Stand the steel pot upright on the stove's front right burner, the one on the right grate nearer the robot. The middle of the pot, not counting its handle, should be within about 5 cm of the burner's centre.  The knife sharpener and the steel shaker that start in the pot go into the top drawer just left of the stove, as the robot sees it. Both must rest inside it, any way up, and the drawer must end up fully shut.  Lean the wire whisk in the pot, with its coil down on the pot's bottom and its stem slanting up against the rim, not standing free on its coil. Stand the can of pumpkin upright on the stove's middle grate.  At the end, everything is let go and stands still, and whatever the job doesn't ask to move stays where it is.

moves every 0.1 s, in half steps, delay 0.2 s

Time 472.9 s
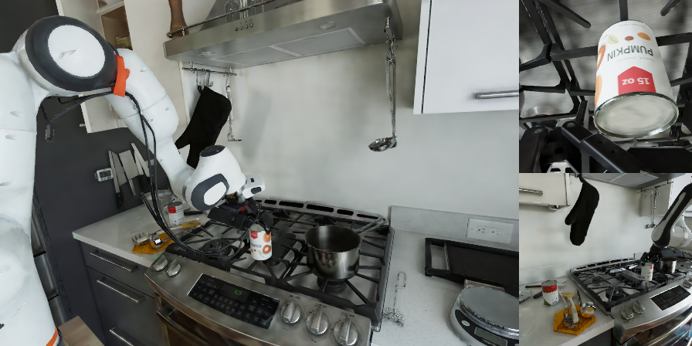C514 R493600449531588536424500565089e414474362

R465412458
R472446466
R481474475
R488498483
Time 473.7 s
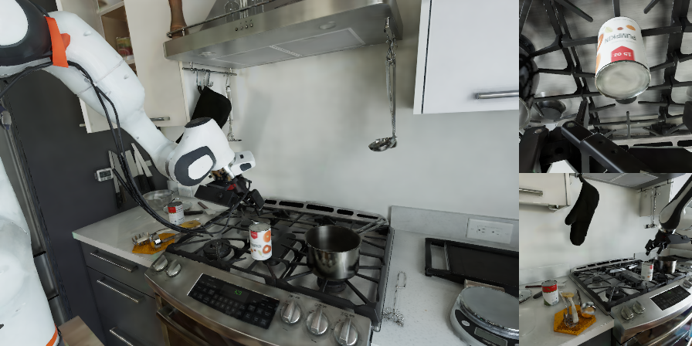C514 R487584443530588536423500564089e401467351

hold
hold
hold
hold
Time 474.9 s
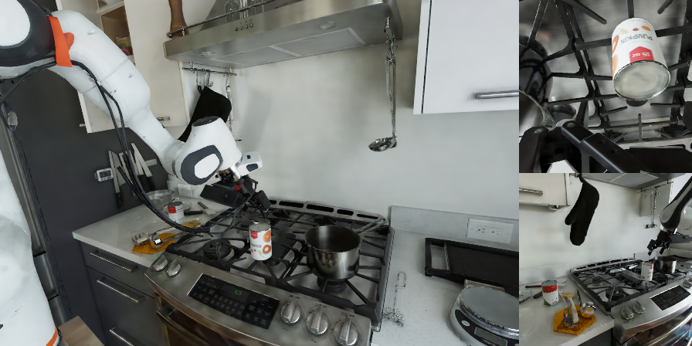C514 R497584440530590533426500567089e406469352

R723528479497488510500e646566548
R731534467501486512500e658580538
R731538454505484512500e662592524
R728538441508482511500e660602510
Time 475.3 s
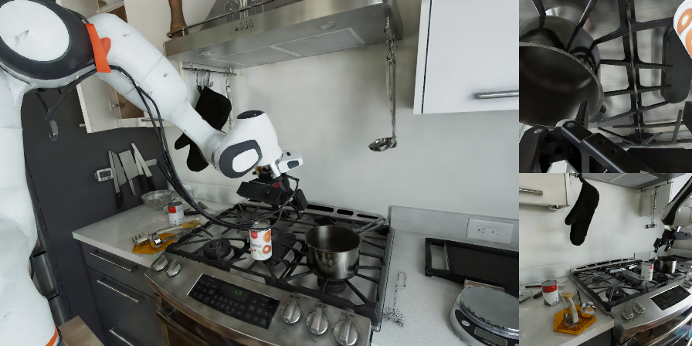C514 R526585431526592529425500566089e421475356

R715538430512482508500e654608496
R701536423514480507500e643612482
R679534422516480504500e629612474
R656530428518480500500e613608469
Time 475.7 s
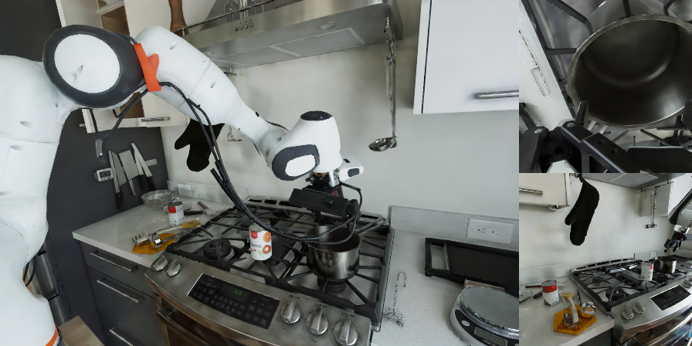C514 R556590415519593531422495563089e440486355

R630524440519482498500e594598468
R603518459517484497500e573586474
R573510483515486496500e554566482
R547504508513488497500e536548491
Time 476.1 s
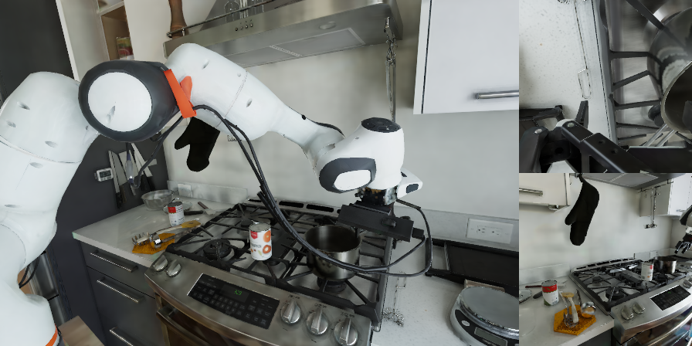C514 R576595398516592536419491558089e453497351

R528500525511490496500
R518498531511490496500
R514496529508492497500
R513496524508492497500
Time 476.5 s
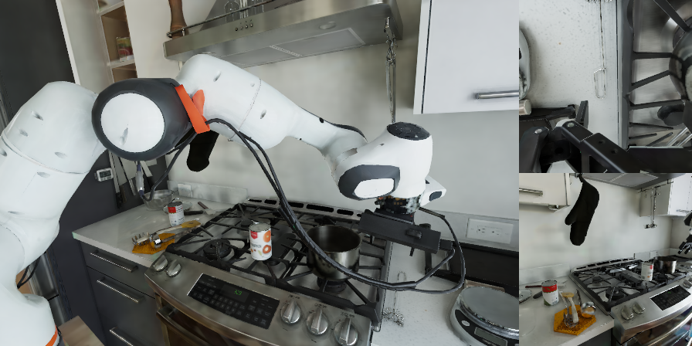C514 R579595397516591538418490557089e456501349

R512498521508494497500
R510500516508494497500
R506502510505496498500
R504502504
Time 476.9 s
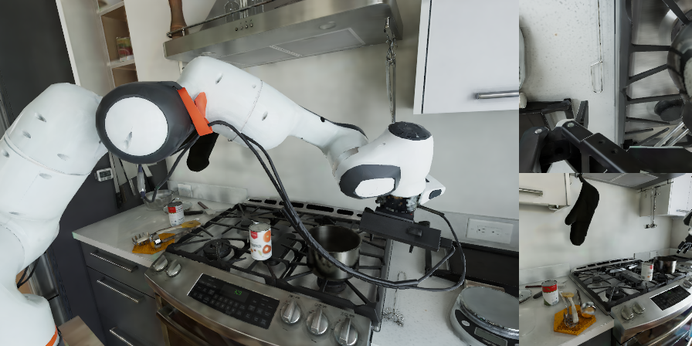C514 R580595400516590541417490554089e457503349

hold
hold
hold
hold
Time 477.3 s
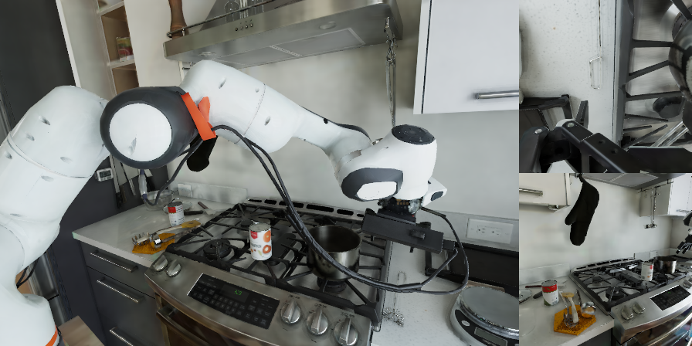C514 R581595400516589542416489553089e458504349

hold
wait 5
R500518500499500502487
R504538502498500504487
R511566505497500505464
